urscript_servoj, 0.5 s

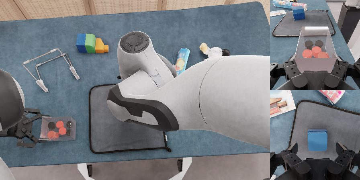R joints 5 8 24 -139 -6 146 62, 434 -14 122, 0 0 -100, -96 -27 0, 85. L joints -9 36 46 -136 -61 91 131, 333 322 56, -1 -86 -51, -100 1 1, 74. Camera 140 1 872, 38 -2 -93, -5 -100 0
servoj([0.0823, 0.1447, 0.4127, -2.4200, -0.1044, 2.5558, 1.0860]) # right
rq_move(0) # right
servoj([-0.1591, 0.6203, 0.7997, -2.3714, -1.0711, 1.5898, 2.2926]) # left
rq_move(34) # left

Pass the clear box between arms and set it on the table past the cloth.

servoj([0.0828, 0.1495, 0.4123, -2.4128, -0.1053, 2.5472, 1.0868]) # right
servoj([-0.1250, 0.6371, 0.7760, -2.3482, -1.0807, 1.5750, 2.3008]) # left
rq_move(154) # left
